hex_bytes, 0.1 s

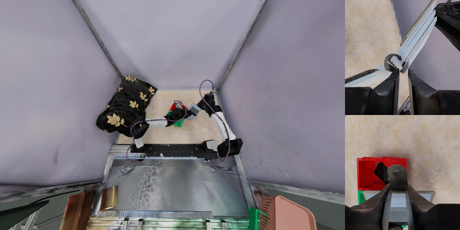R 216 724 510, -3 63 78, 80 49 -36, 20. L 144 773 448, 76 23 60, 45 -86 -24, 12. Camera 972, -3 87 49, 100 4 0

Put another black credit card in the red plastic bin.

800800800800800800FFF8008067FC800800800DD2
